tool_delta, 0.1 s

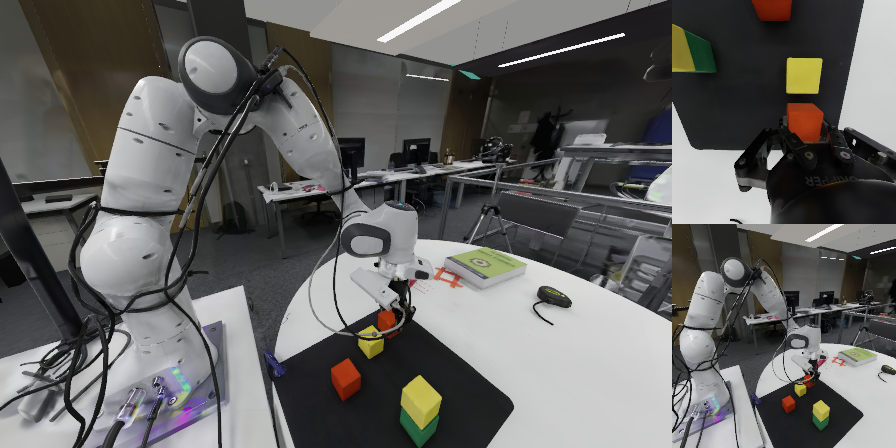R 141 483 460, -1 100 -2, -52 1 85, 50. Camera 540, -1 37 93, 100 3 0

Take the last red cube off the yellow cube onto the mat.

R496499511499499499460
